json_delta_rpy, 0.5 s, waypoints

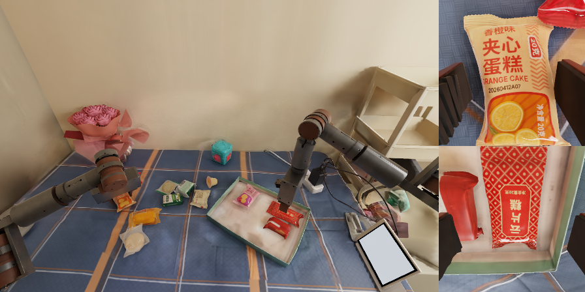R 622 -233 77, 1 0 -100, 83 -56 1, 71. L 667 368 35, 33 24 -91, 58 -81 0, 57. Base. Camera 144 0 639, 82 0 -58, 1 -100 1

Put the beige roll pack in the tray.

{"right": {"position": {"x": -0.1, "y": 0.0, "z": -0.3}, "rotation": {"roll": 0.0, "pitch": 0.1, "yaw": 0.0}, "grip": 1.00}, "left": {"position": {"x": 1.0, "y": -0.6, "z": 86.9}, "rotation": {"roll": -0.1, "pitch": 0.0, "yaw": -0.2}, "grip": 0.75}}
